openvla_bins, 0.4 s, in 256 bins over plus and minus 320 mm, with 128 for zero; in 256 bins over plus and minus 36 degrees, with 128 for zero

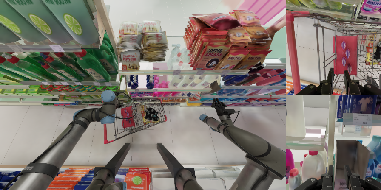R 776 48 851, 1 -89 46, 100 -2 -6, 24. L -242 120 757, -11 36 93, 97 -15 17, 24. Camera 1011, 0 -34 -94

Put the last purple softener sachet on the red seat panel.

done
